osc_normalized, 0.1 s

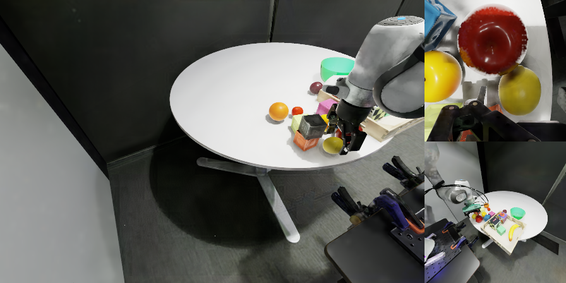R 400 31 37, 0 0 -100, -91 41 0, 88. Camera 151 536 529, 65 -25 -71, -43 -90 -8

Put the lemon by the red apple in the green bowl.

[0.000, 0.000, -0.011, 0.000, 0.000, 0.000, -1.00]
